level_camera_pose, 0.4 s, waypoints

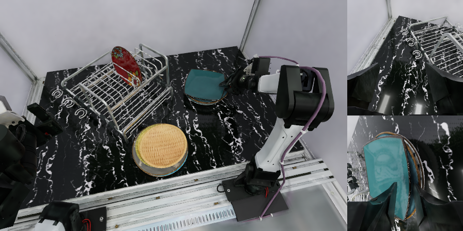R 235 648 616, -36 59 72, 73 66 -18, 27. L -386 435 277, -45 15 88, 88 -10 47, 87. Camera 716, 0 82 57, 100 0 0
R559662404464559572573566482027 L403609319455515588588490547087

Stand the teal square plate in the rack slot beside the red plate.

R558663404463559572573566483027
